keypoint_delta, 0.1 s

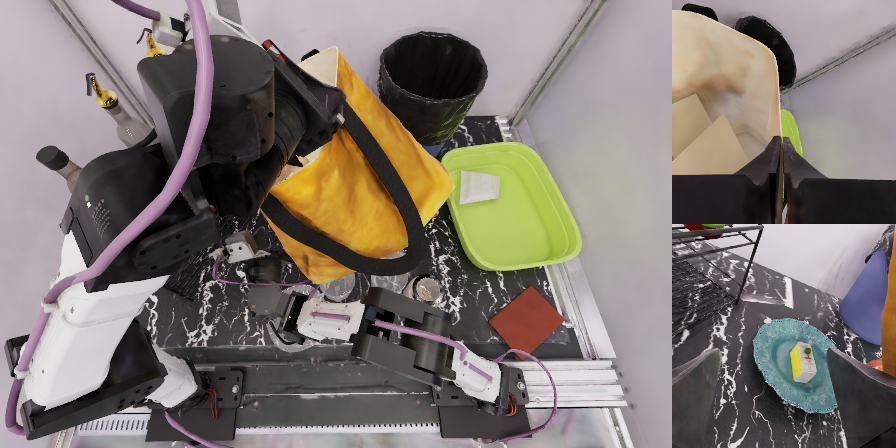R -141 617 290, -7 -8 99, 91 -40 3, 85. L -9 263 293, 30 18 94, 70 -71 -9, 3. Camera 780, -2 90 43, 100 2 0

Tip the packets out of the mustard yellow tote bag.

R478511498471496487484510509 L509503499493499502497490502
